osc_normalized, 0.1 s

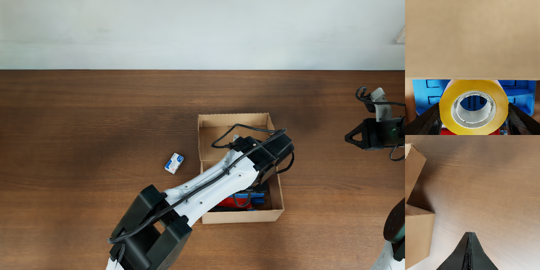R 431 -361 144, 32 48 -82, 20 -88 -43, 1. L 347 -93 57, 22 3 -98, 4 -100 -2, 54. Camera 35 17 868, 49 -2 -87, -1 -100 2

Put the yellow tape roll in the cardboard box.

[0.000, 0.000, 0.000, 0.000, 0.000, 0.000, 0.97, -0.005, -0.002, -0.008, 0.006, 0.006, -0.003, -0.37]
